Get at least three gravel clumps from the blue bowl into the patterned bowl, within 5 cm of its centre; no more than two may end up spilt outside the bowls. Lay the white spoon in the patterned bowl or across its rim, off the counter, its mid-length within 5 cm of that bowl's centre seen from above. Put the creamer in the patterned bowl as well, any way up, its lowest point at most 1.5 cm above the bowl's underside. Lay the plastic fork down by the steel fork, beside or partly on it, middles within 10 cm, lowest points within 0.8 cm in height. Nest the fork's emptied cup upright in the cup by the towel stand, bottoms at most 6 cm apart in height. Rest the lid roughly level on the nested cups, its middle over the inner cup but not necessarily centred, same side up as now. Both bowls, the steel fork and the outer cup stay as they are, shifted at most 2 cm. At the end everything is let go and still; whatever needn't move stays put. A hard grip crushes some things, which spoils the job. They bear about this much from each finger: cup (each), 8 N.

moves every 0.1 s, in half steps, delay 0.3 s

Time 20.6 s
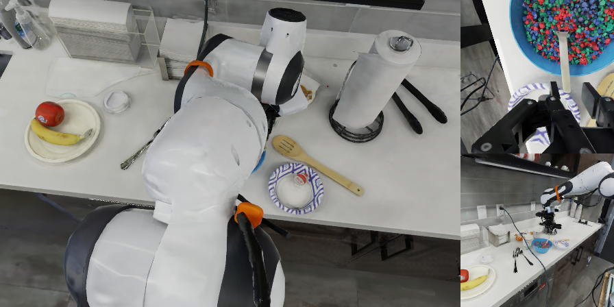C564 R528697352495598479533521592032e493591259

R498542506505498497500
R499536507
R501534508
R501532508
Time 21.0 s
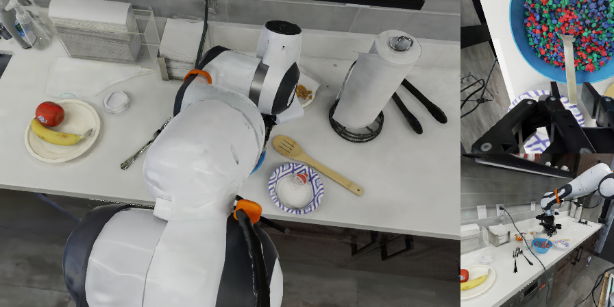C564 R527702350495598479533521592032e492592260

R501534508
R501536508
R501530508
R501524508
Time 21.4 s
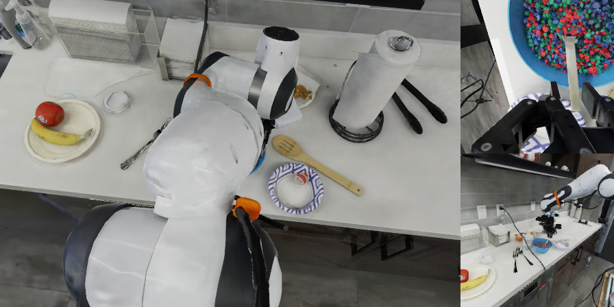C564 R527705350495598479533521592032e492592260

R501518511
R501516511
R501516511
R501516511
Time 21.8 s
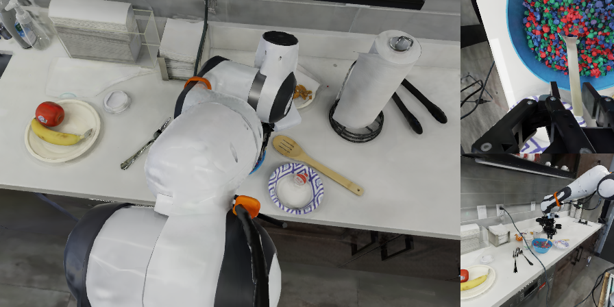C564 R527707349495598479533521592032e492592261

R501514508
R501510506
R500506503
hold
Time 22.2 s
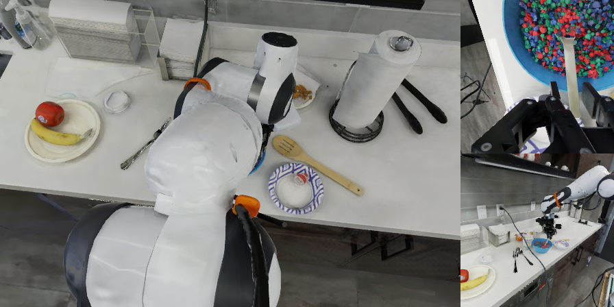C564 R527708350496598481532520593032e492592261

hold
hold
hold
R500498500500500500468
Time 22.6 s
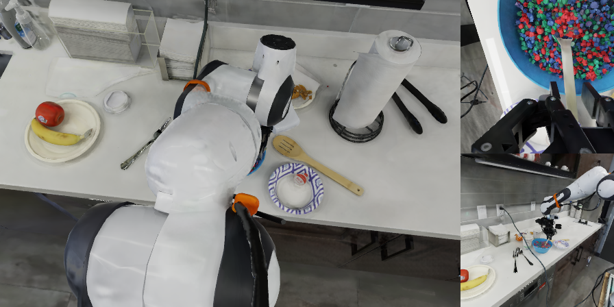C564 R527710351496598481532519593032e492593261

R500498500500500500468
R500498500500500500471
R500498500500500500480
R500498500500500500489
R500498500500500500490
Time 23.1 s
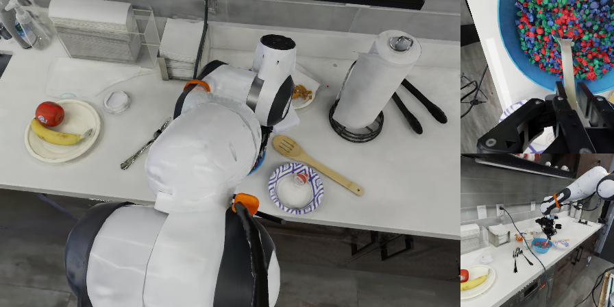C564 R527710351496598481532519593015e492593261

R500498500500500500490
R500498500500500500490
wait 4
R500488500
R502480501502500501490
R504478501505496507490
R506476499508492509490
R508478499516488515490
R510482498520484519490
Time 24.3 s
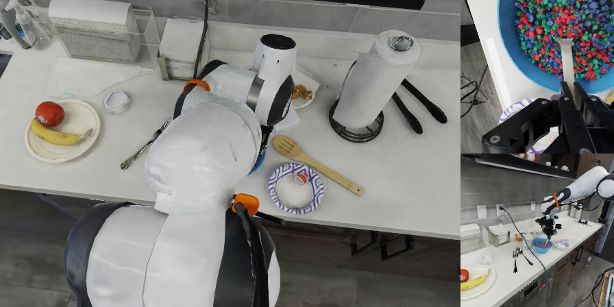C564 R527709351496598482532518593010e492593261

R511484496527480524490
R512484495530476527490
R514480493529478531490
R516476490529480534490
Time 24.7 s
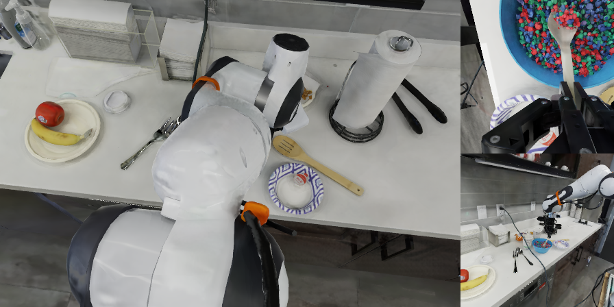C564 R529706352491599488525514596010e494591259

R522472489522486536490
R526468487514492537490
R519472487506496533490
R512474492503496528490
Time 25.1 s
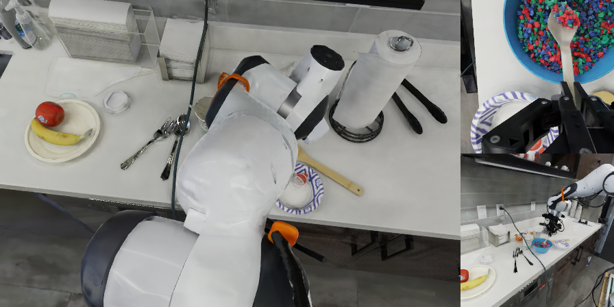C564 R532704353476597501514502599010e499589255

R503482500500496518490
R496492502498496512490
R492500504495498506490
R492504504495498506490
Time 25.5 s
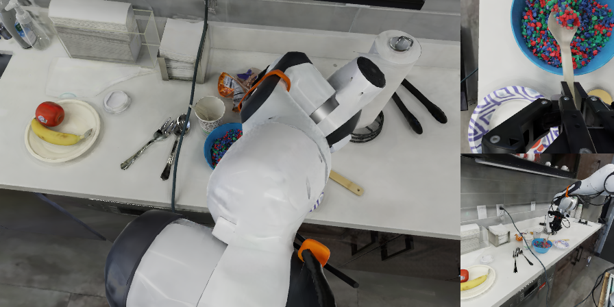C564 R536700351462592506512498599010e504588254

R496504502495498503490
R499504502495498503490
R502504501
R503504503
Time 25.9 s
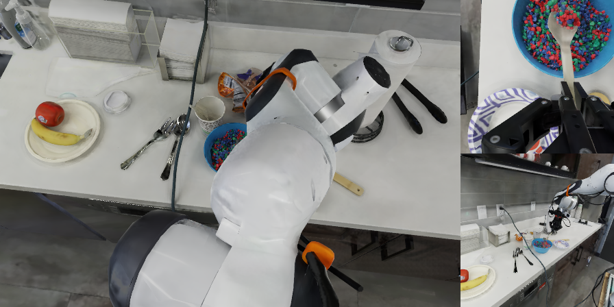C564 R535699351459591506511498599010e504588254

R504504501
hold
hold
hold
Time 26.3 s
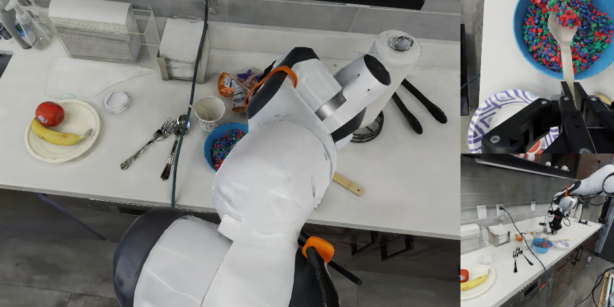C564 R535699351458591504510500599010e505590255

R498496499
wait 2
R517500486
R534502474
R557504459
R576506446
R562506453
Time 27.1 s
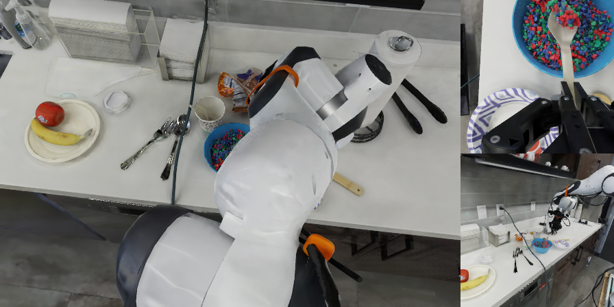C564 R536699351458591504511500599010e506590255

R565508449
R566510448
R554512456
R561514451
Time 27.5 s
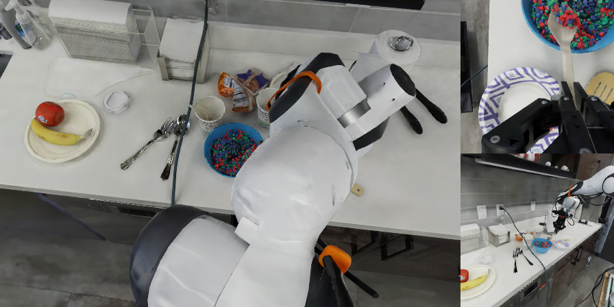C564 R546699346457590505513500599010e508590254

R569514448500494497490
R557512456500494497490
R565512452500494497490
R570512449497494497490
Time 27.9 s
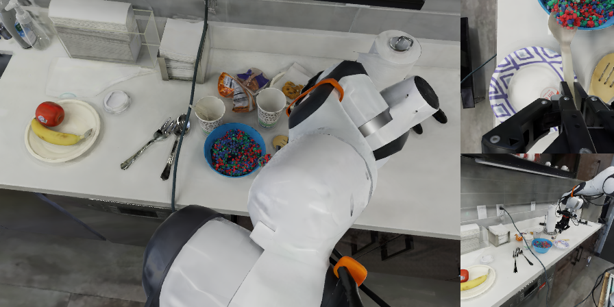C564 R554700340457590506513500599010e511590253

R560510458497494497490
R568512455498494496490
R573514451498494493490
R561512460497492495490
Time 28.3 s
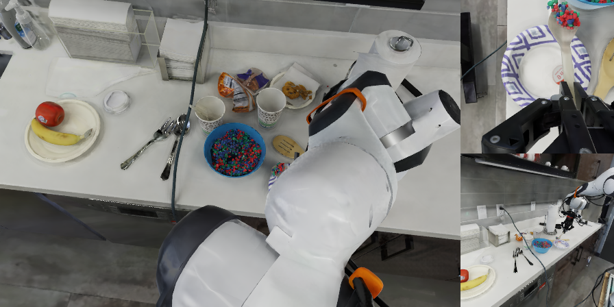C564 R563701334457590507514499599010e514591253

R556518460495492483490
R552526465496492473490
R533534475495494459490
R514540483495494449490
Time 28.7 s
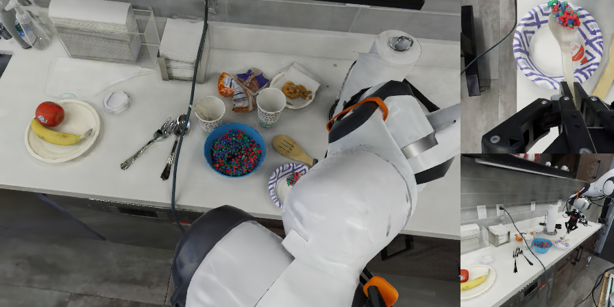C564 R572702328458590506514500599010e517592252

R486530489493496445490
R469512490493498442490
R459492490496498442490
R457478486498498442490
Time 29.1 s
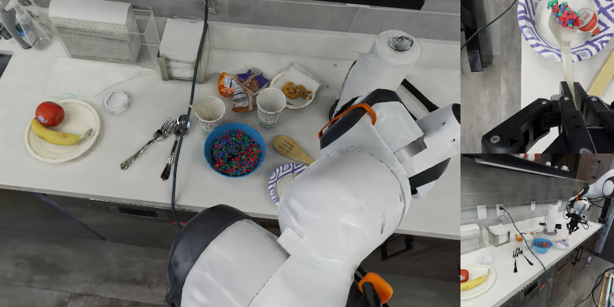C564 R579707325474596502512501599010e514591252

R454472483499498445490
R451470484500498446490
R446470487502496447490
R444472490503496448490
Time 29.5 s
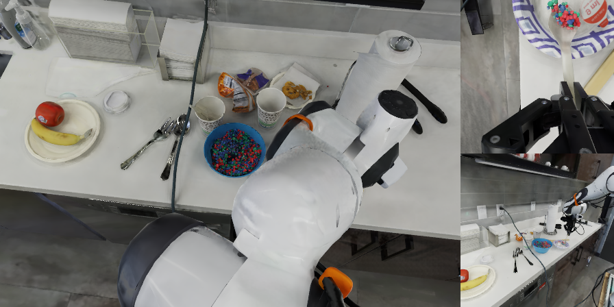C564 R576707327502600496512503599010e505586249

R440474495503494448490
R439476496504494451490
R439478499504492454490
R442480499503494458490
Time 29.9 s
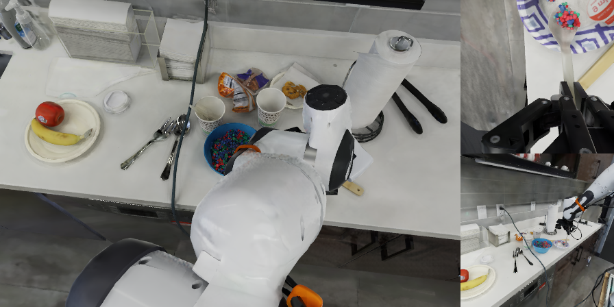C564 R571703326531595492513504599010e498581243

R451482494501494467490
R459484493500494474490
R471490492500494487490
R480494489499494494490
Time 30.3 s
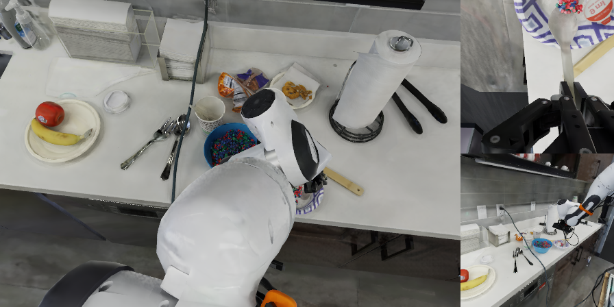C564 R565700327554584492513501599010e494579240

R486498489501494506490
R492502488501494514490
R496506492504494527490
R498512493504492539490
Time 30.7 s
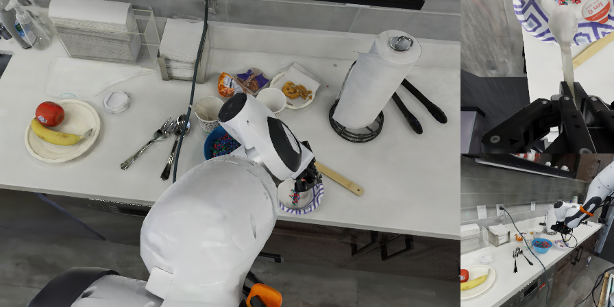C564 R562699327561579492513500599010e492579240

R503516500508490548490
R509514505509490552490
R511514509511488553490
R510512513512488551490
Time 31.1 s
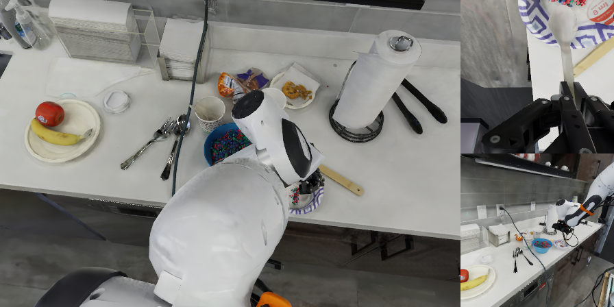C564 R564700325553585491515501599010e494579239

R512514517512488549490
R515516520510488547490
R512526520509490546490
R508536519506490546490
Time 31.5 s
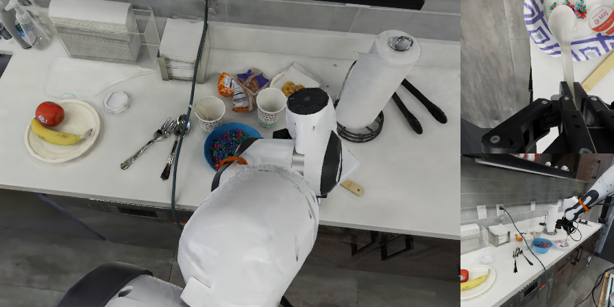C564 R566702324527596494516502599010e498579239

R504544521505490548490
R501550521505490548490
R502552523506492546490
R505550522507492542490
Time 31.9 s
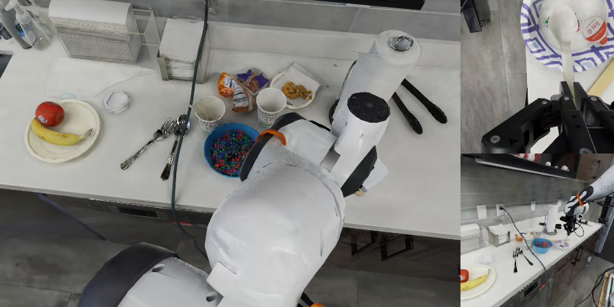C564 R568705325503600500515500599010e502582243

R508538519506492531490
R509534518504494524490
R506528515505494519490
R504524514505494517490
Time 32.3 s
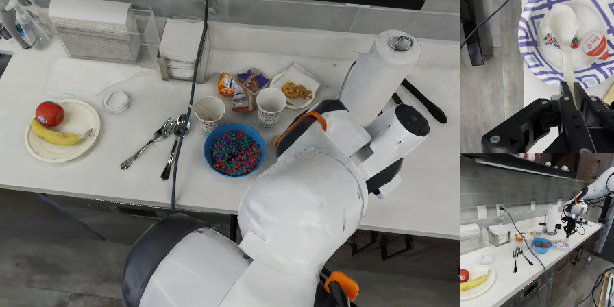C564 R568711326479598502514501599010e508587250

R507524511506494515490
R506518508504496511490
R508518506504496511490
R506518508504496511490
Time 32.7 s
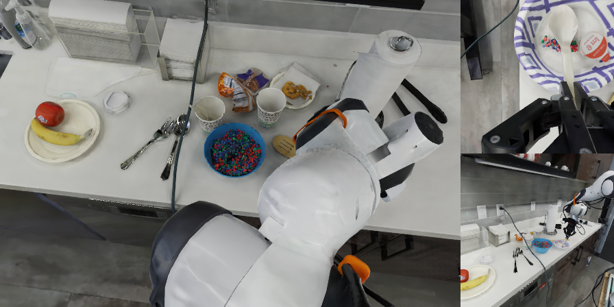C564 R568715327469595503513501599010e512592255

R506518508504496511490
R505514507504496508490
R505512507503496505490
R503506505503496503490
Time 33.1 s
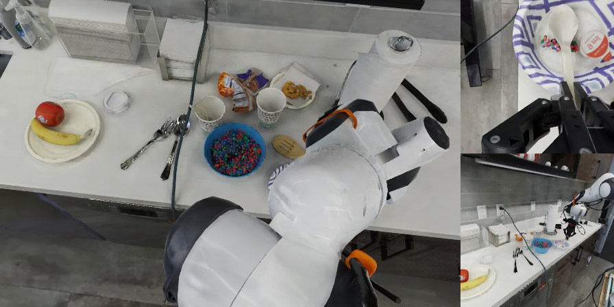C564 R569717327464593503513502599010e515594257

R502504507
R501502506
R502504504
R502504501
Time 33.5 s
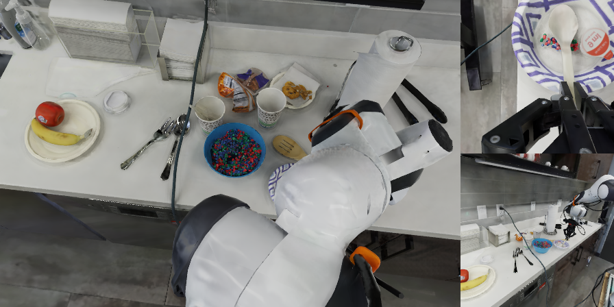C564 R569718327462592503512502599010e516596258

hold
hold
hold
hold
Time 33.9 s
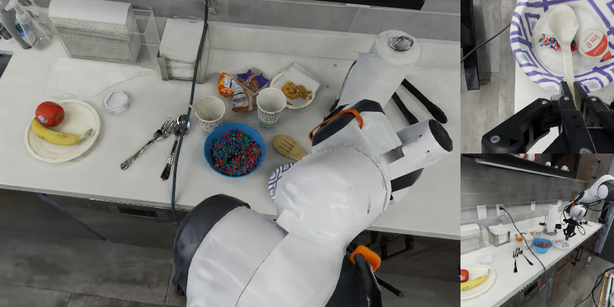C564 R570719327461592504511501599010e516596258

hold
R499500502500500500520
R500500500500500500520
R500500500500500500520
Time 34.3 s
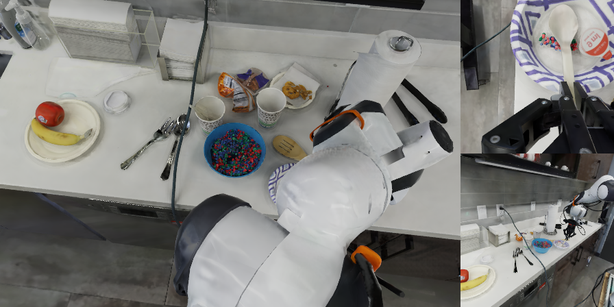C564 R570719327461592504511500599010e517596258

R500500500500500500512
hold
hold
hold
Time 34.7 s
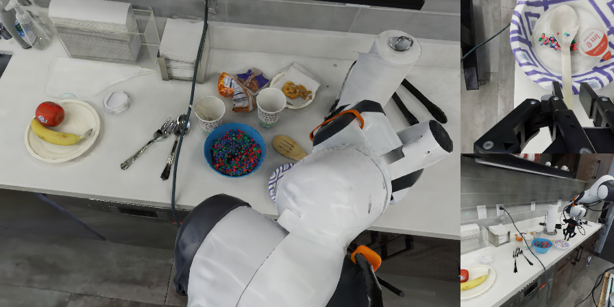C564 R570719327461592504511500599028e517596258

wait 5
R500476500
R500454500
R483420512500500500540
R462392521500502500540
R434380536498502499540
R410380547495502496540
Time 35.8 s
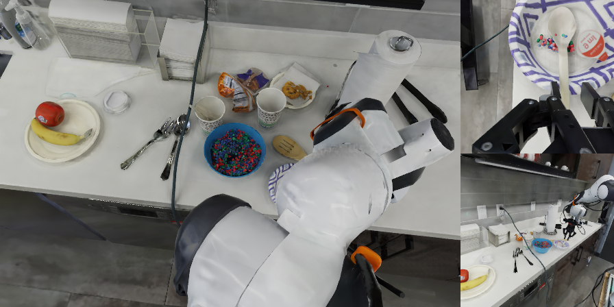C564 R569717329461592504510500599031e516596257

R402406547494498492538
R406432542492498491530
R416454537492496491521
R442472520494498492512
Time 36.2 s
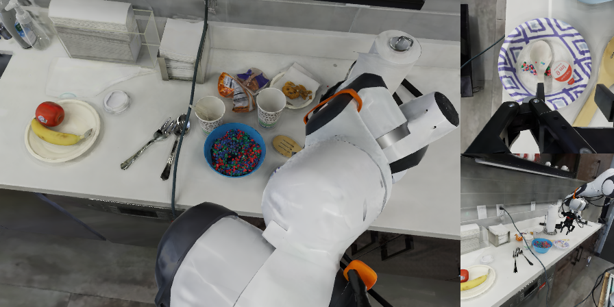C564 R561701336459591507510497599063e512591254

R447480521495498491500
R444482524495496488500
R435482535496494486500
R446484531496496486500
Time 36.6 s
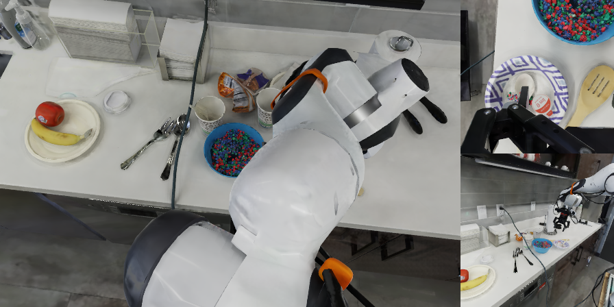C564 R548694344460592505507498600088e507588252

R445488535497496485500
R446492538498496483500
R439492546498494483500
R451494538500496484500
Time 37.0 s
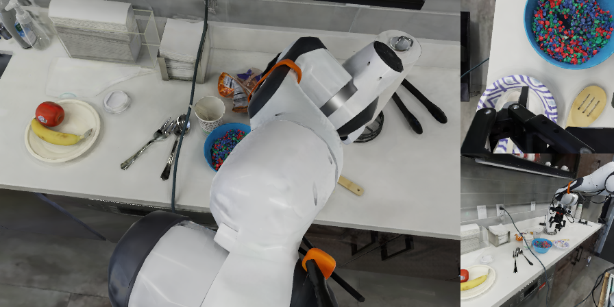C564 R538692350462592502502499600088e504588253

R450496542498496483500
R449498546500496482500
R443500554500494482500
R455502546501496483500
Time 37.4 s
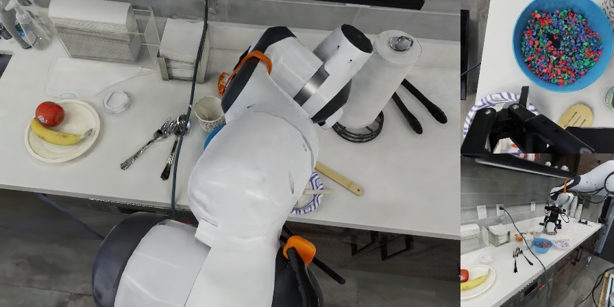C564 R528690356465594500498499600088e501588254

R454504550500496482500
R453504552500496482500
R443502560500494482500
R455502551501496483500
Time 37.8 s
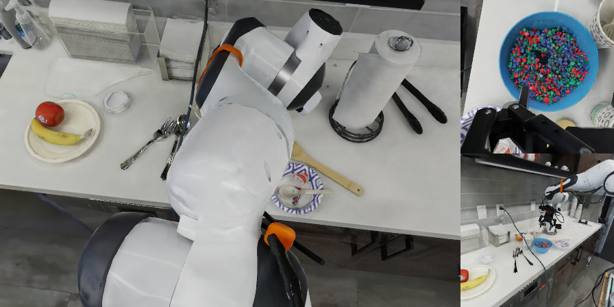C564 R518689362468595499494499600088e498589256

R451502553501496483500
R450502555501494483500
R442500561501494483500
R454502553500496484500
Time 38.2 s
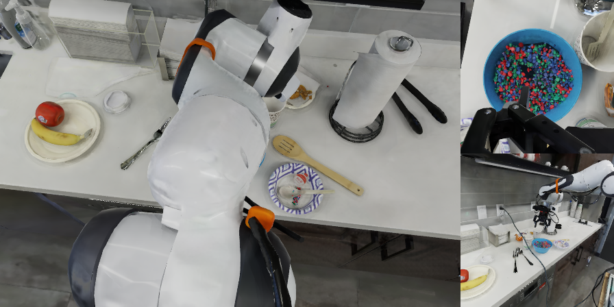C564 R509689368472596498489499599088e494591259

R455502549500496484500
R462502544500496484500
R464498541499496486500
R467498535499498486500
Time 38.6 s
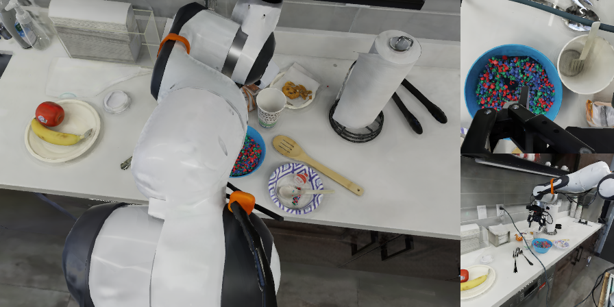C564 R500688375476597498485498599088e491594262

R473498530497498487500
R484500520497500487500
R489500517496500489500
R491498514498500490500
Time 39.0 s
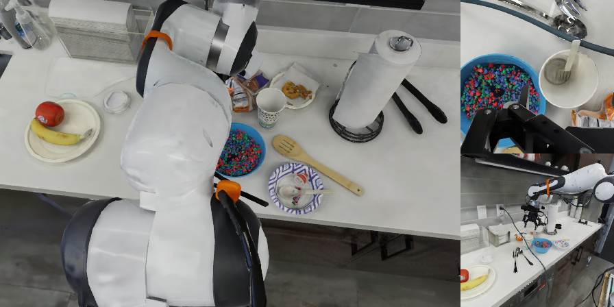C564 R493688381479598498482498598088e489597266

R490498515498500490500
R489498514499500489500
R489498514499500489500
R487500513499500489500
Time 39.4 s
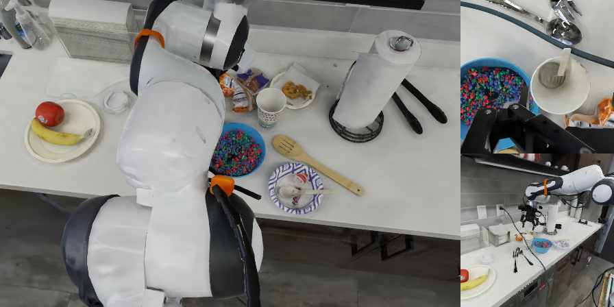C564 R490688383480598498480498598088e488599268

R491500511498502490500
R496500507498502490500
R502500504498502490500
R503500503499504492500
